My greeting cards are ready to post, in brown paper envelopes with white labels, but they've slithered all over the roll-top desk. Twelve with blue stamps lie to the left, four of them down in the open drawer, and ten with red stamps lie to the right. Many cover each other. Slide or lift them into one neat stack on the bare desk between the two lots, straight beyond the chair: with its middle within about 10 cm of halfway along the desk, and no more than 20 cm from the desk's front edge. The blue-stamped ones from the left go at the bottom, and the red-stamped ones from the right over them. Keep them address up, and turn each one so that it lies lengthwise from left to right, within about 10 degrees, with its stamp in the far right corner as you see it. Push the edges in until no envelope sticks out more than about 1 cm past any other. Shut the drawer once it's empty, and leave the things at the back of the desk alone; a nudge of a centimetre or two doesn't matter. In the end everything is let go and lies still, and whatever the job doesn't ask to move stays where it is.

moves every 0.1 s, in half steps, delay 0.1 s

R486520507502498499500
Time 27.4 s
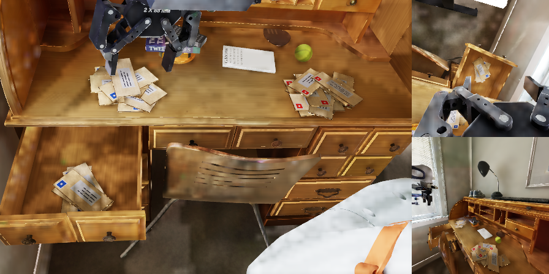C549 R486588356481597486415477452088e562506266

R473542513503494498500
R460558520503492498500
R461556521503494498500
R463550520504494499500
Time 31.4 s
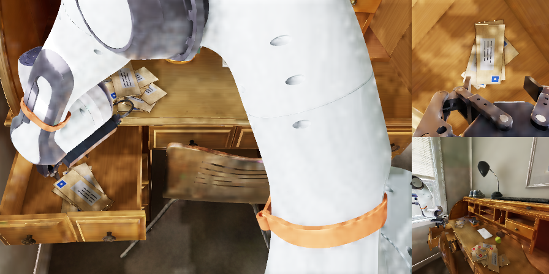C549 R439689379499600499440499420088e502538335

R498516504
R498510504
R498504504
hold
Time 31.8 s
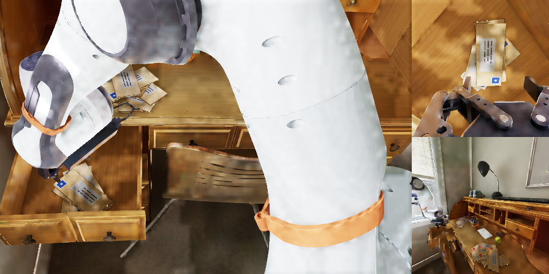C549 R439691380499600500440499420088e501540335

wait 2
R504522499
R508544494
R510562493
R507564496
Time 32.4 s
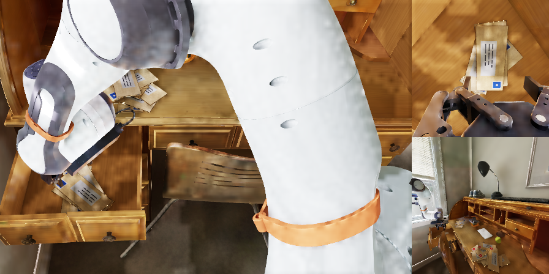C549 R440699378499600500440499420088e499544337

R504556499
R503554498
R502548499
R500542500
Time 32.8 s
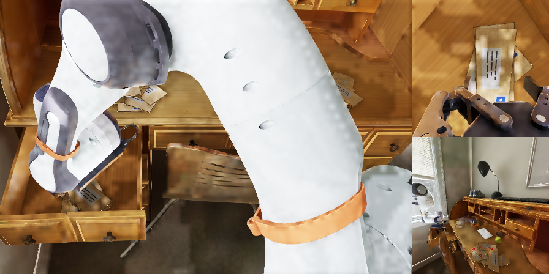C549 R441709378499600500440499420088e496551339

R497532502
R497526502
R498518504
R499512503
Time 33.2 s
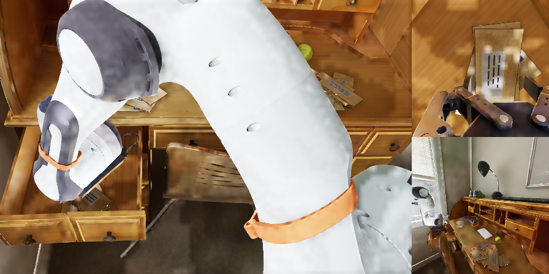C549 R441715377499600500440499420088e494556340

R499504503499500498495
R498500501499500498495
R498500501500500500460
R499502498498500501460
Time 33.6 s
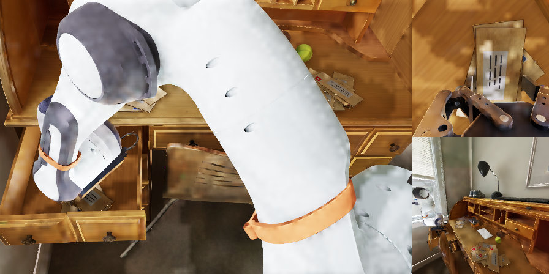C549 R441716378500600500440500420082e494558340

R501502497498500501460
R500500500500500500469
R500486500500500500471
R500472500500500500471
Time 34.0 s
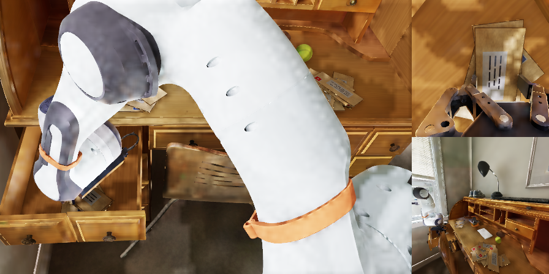C549 R441716378499600499440499420069e494557340

R503444501500500500471
R506428498
R509406496
R512396497
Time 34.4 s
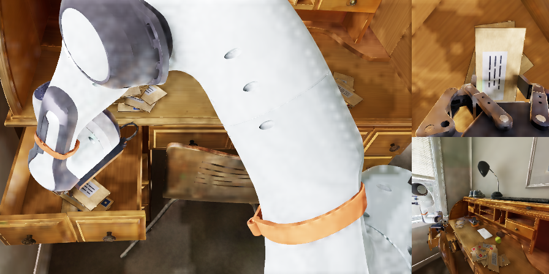C549 R441705378499600500440500420069e497548338

R515390497
R514392495499500498490
R513404494
R511412495
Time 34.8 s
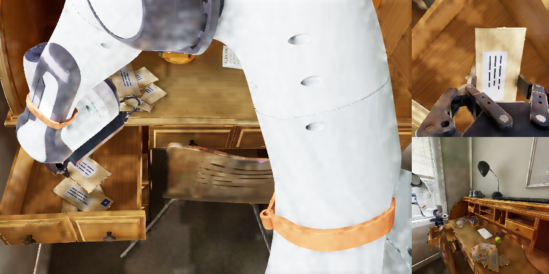C549 R443682379500600500440500420069e506532332

R511428498
R509438499
R504468495
R501490494
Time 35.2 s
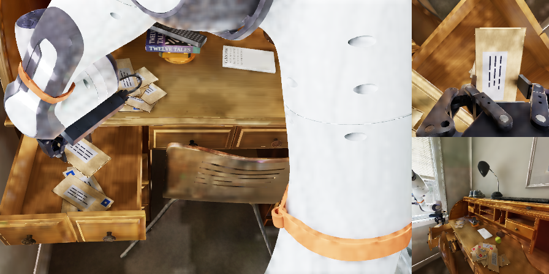C549 R445667379500600500440500420069e512523326

R502504496
hold
hold
hold
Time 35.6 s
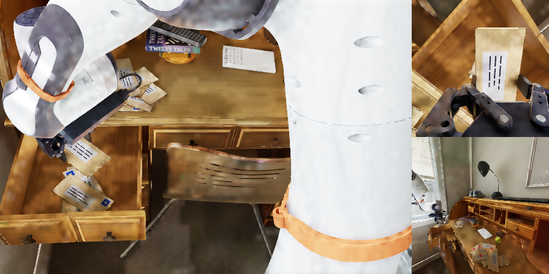C549 R445668378500600500440500420069e513522326

R513494520499514498490
R529490539499528498490
R540484555500534500490
R537484552500536500490
